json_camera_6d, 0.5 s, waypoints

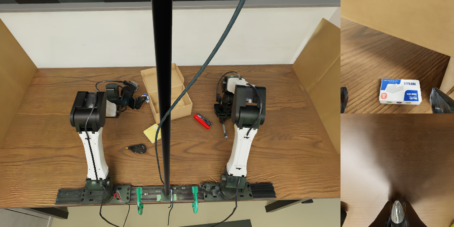R 268 37 1050, -1 69 72, 100 -1 3, 10. L -163 -102 1087, 61 -36 71, 76 54 -37, 77. Camera 907, 1 -55 -83
{"right": {"position": [0.268, 0.037, 1.050], "rotation": [-0.034, -0.721, 0.692, 0.999, -0.015, 0.033], "gripper": 0.010}, "left": {"position": [-0.163, -0.102, 1.087], "rotation": [0.247, -0.761, -0.599, 0.756, 0.538, -0.372], "gripper": 0.077}}

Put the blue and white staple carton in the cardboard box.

{"right": {"position": [0.269, 0.030, 1.043], "rotation": [-0.029, -0.732, 0.681, 1.000, -0.013, 0.028], "gripper": 0.029}, "left": {"position": [-0.180, -0.094, 1.103], "rotation": [0.319, -0.704, -0.635, 0.579, 0.675, -0.457], "gripper": 0.084}}
